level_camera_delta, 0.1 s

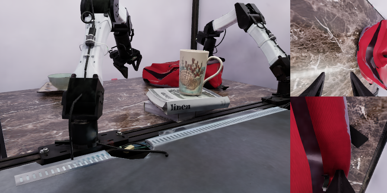R 319 234 1436, -16 97 19, 73 -1 68, 0. L -64 177 1110, 16 87 47, 69 -44 58, 60. Camera 269, 0 25 97, 100 1 0

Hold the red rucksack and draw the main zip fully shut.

R488497485499503500500 L500501500500500500501
